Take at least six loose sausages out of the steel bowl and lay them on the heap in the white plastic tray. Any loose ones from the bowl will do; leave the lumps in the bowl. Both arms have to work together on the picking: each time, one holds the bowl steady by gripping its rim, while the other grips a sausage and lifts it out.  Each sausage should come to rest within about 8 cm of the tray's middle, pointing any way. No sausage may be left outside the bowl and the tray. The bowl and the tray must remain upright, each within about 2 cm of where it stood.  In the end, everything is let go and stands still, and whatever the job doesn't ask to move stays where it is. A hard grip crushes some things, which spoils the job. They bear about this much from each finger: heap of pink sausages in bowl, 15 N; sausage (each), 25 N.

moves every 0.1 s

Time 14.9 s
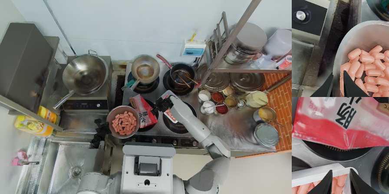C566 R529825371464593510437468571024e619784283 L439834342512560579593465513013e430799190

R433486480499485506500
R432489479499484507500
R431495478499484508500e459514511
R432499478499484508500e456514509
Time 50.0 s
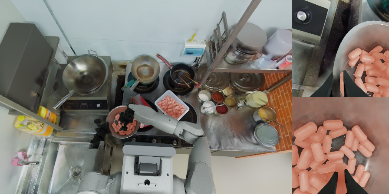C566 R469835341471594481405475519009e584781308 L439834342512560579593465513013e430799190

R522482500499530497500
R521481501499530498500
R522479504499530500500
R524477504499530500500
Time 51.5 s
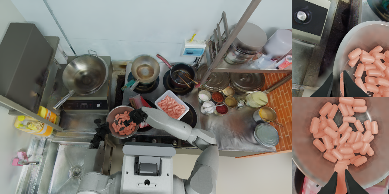C566 R488820344466594501443478579009e603784296 L439834342512560579593465513013e430799190

R543502525499510500500
R556504533499515499500
R562507534499518499500
R560508531498519499500
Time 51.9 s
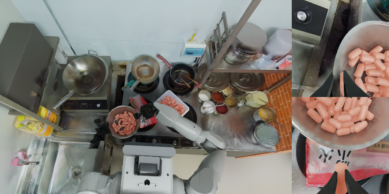C566 R508820356466594507460479589009e614781291 L439834342512560579593465513013e430799190

R560510531498519500500
R559511531498519500500
R559512531498517500500
R558514530498515501500
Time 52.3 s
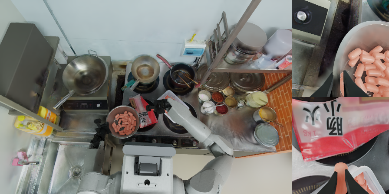C566 R530824368467594514483480597009e624780284 L439834342512560579593465513013e430799190

R558517530499509500500e516498485
R558521529499504499500
R544531522
R533538517
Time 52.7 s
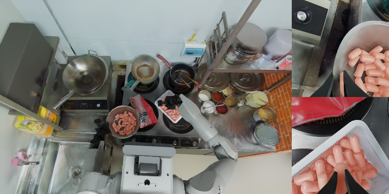C566 R551832379469594516489480597009e628779280 L439834342512560579593465513013e430799190

R516532507
R503521499
R497507498
R497501500
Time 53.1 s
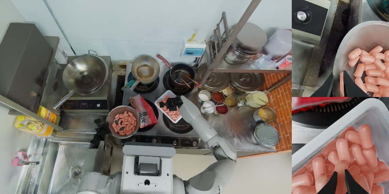C566 R554841379469594514489482598009e627780279 L439834342512560579593465513013e430799190

R499499502
R500499502
R499498502
R499499501
hold
R500499501500500501516
R500499501500500500516
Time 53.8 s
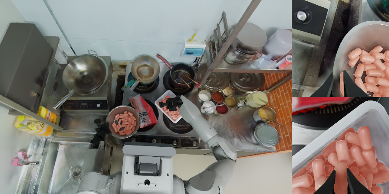C566 R553840379468594514489482598019e627781279 L439834342512560579593465513013e430799190

R500500501500500500511
hold
hold
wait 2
R496487496
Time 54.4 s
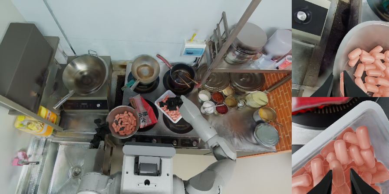C566 R553840379468594514489482598025e627780279 L439834342512560579593465513013e430799190

R492473493
R473462486
R458457484
R446466480503488500500
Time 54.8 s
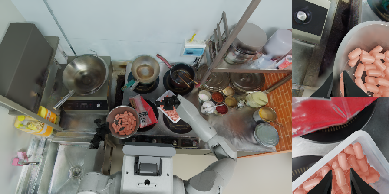C566 R542827375469594514488481597025e626779282 L439834342512560579593465513013e430799190

R439476478505475501500
R444484479506469501500
R453486484507470502500
R459490487507470502500
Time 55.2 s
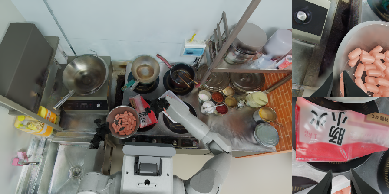C566 R521822367462592507450473583025e620779289 L439834342512560579593465513013e430799190

R461494487507470502500
R462496488508470503500
R463499488508470504500
R465501489508470505500e480504510
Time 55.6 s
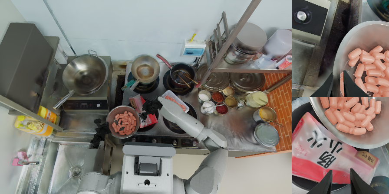C566 R506821361457590499422463550025e614779294 L439834342512560579593465513013e430799190

R465501490508471505500e479504510
R464503488509471506500
R464505487510471506500
R465506488510472507500
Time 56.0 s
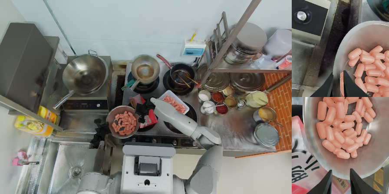C566 R493823357452587492413453514025e608780298 L439834342512560579593465513013e430799190

R464507489510472507500
R462509487510472508495
R460510486510472508495
R457515484510473509490e474495516
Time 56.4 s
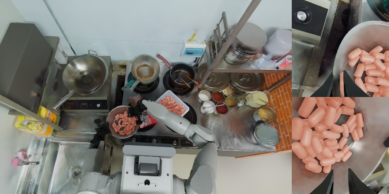C566 R476827352446583484424444468018e597781302 L439834342512560579593465513013e430799190

R454519482511474509494e477479529
R460520487509480506500
R463517495508485504500e472484523
R471515496504494502500e477488517
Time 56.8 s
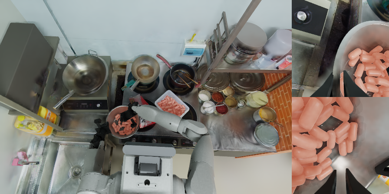C566 R462837346444580479439443445013e589777310 L439834342512560579593465513013e430799190

R481514496
R489512499
R493515500e492489511
R494512496e494484514
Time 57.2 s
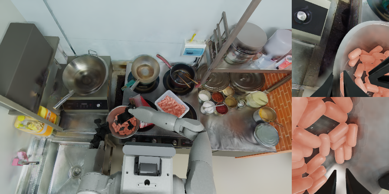C566 R457844343445580478439443445013e584775313 L439834342512560579593465513013e430799190

R496504500
R493492508
R497496504
R500500501
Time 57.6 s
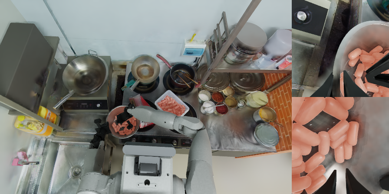C566 R456842345444581480439444444013e583772315 L439834342512560579593465513013e430799190

hold
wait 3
R496511495508501499500
R491521490515502498500
R488524486510500498500
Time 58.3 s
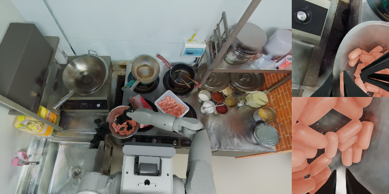C566 R454848345446584491436452440013e583774314 L439834342512560579593465513013e430799190

R484521485
R485515495
R489512501
R491509500
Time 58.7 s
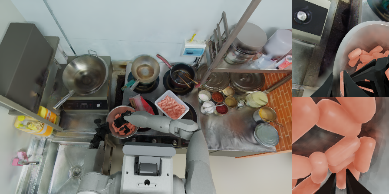C566 R450853342446584490437452439013e578777313 L439834342512560579593465513013e430799190

R493508500e492509493
R495505498501500500495e495508493
R497505495500500500495
R499503496
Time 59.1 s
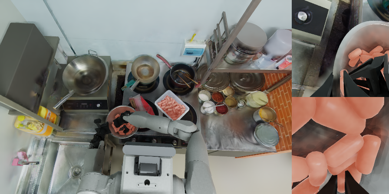C566 R449855343445583491437452439010e576778311 L438834342511560579593465513013e430799190

R499503497
R499503497
R499503497
R503497498
R506491498
R515479501499502499500
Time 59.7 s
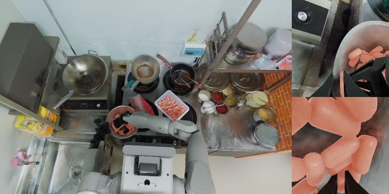C566 R449854342446584491437453438009e577778311 L438834342511560579593465513013e430799190

R522466505498504499500
R526462508493515496500
R527463510488525493500
R522468504486529494500e521500495
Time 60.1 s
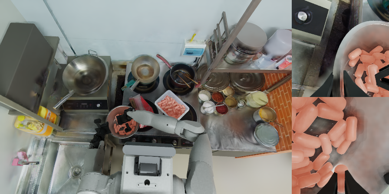C566 R458839344450586494421452463009e586778310 L438834342511560579593465513013e430799190

R519476496485528494500e517501495
R520479498486527494500
R518477503487529495500
R520480503488529494500
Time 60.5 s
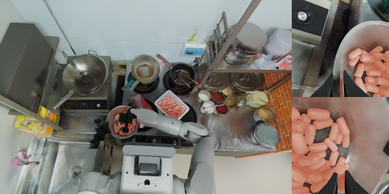C566 R465831343456590496411456508009e591779307 L438834342511560579593465513013e430799190

R520482501488529494500
R520482499488529495500
R522482500489529495500
R527484501490530495500
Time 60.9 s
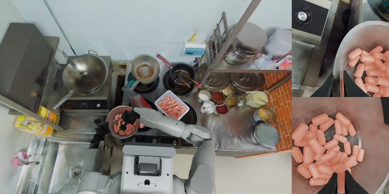C566 R472825343461592498418466547009e594782303 L438834342511560579593465513013e430799190

R530485501490530495500e515508485
R531490501492525496500e517507485
R530495500494520498500
R519499500497511499500
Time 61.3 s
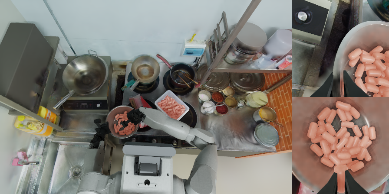C566 R484821343466594501441478578009e600784298 L438834342511560579593465513013e430799190

R509499501499503499500
R502497502
R500495503
R500495503
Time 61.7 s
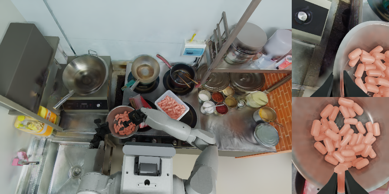C566 R485822343467594501442479579009e601784297 L438834342511560579593465513013e430799190

R500496503
R500497502
R500498501
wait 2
R515500506500501500500
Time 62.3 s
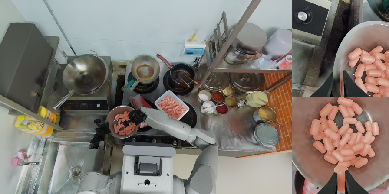C566 R486821343466594501442479579009e603784297 L438834342511560579593465513013e430799190

R529501511501502500500
R552504520502505500500
R567509524502506499500
R573512523502507498500
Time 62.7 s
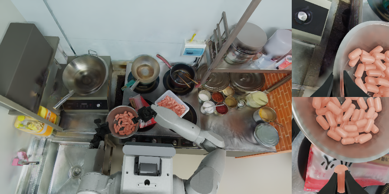C566 R505821351466594506447476581009e615780291 L438834342511560579593465513013e430799190

R572511523502507498500
R570510522502507499500
R570510522502507500500
R571513522502507499500e536488471
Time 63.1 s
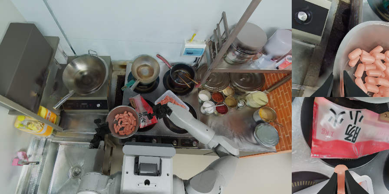C566 R531823360467594512454473584009e631775282 L438834342511560579593465513013e430799190

R572514521502506499500e532489472
R570518521500504499500
R570519520
R562525520
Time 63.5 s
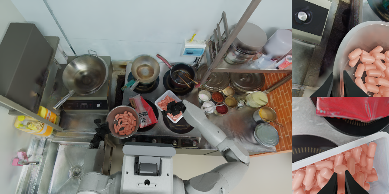C566 R557828368468594514456472586009e640770274 L438834342511560579593465513013e430799190

R554530518
R531528508
R510523499
R498512496
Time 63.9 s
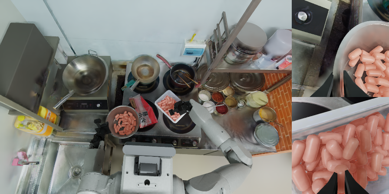C566 R569837371469594514458473586009e642769272 L438834342511560579593465513013e430799190

R497505498
hold
hold
hold
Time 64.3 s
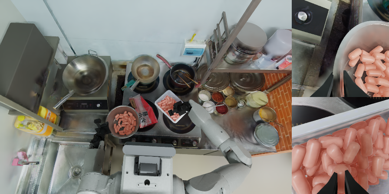C566 R568837370468594514457473586009e642770272 L438834342511560579593465513013e430799190

R500501500501501500516 L500499500500500500532
R500501500501501500516 L500499500500500500532
R501502499500500500510 L498498501501499500521
L496497501
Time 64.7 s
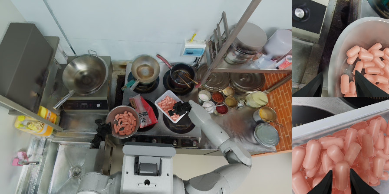C566 R568838370468594514458472586024e642770271 L440835342512561578593465513044e430799190

L497497501
L498498501
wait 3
R501493500
R501487500
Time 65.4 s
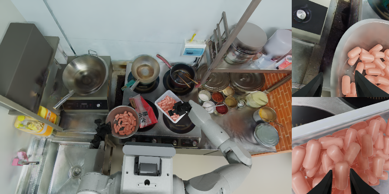C566 R568837370468594515458472586024e642769271 L439834342512561579593465513044e430799190

R502478504497502501500 L498493500
R503472508494504501500 L495487499
R502468519492507503500 L492477499e487496499
R500467524490508504500 L491472498e484495499
